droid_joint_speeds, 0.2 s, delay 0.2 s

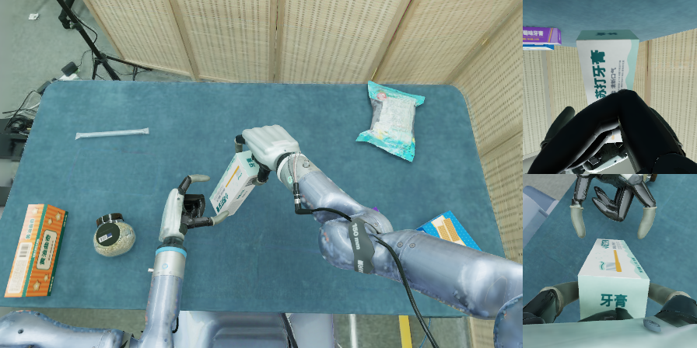R joints 103 -55 -5 -100 -7 25 -10, 463 -3 260, -25 40 -88, 85 53 0, 55, tips -7 92 118, -24 142 137, -25 77 86, -40 78 73, -56 70 69. L joints -39 -111 -31 -114 35 95 15, 421 71 199, 51 -84 -17, 85 52 0, 82, tips 10 75 130, 26 145 142, 32 71 98, 44 75 81, 57 70 67. Camera 233 -34 850, 35 0 -94, 2 -100 0

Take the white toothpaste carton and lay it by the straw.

[0.00, 0.00, 0.00, 0.00, 0.00, 0.00, -0.01, 0.90, 0.000, 0.000, 0.000, 0.000, 0.000, 0.000, 0.000, 0.000, 0.000, 0.000, 0.000, 0.000, 0.000, 0.000, 0.000, -0.32, -0.26, -0.25, 0.40, -0.18, -0.07, 0.08, 0.13, 0.000, 0.000, 0.000, 0.000, 0.000, 0.000, 0.000, 0.000, 0.000, 0.000, 0.000, 0.000, 0.000, 0.000, 0.000]
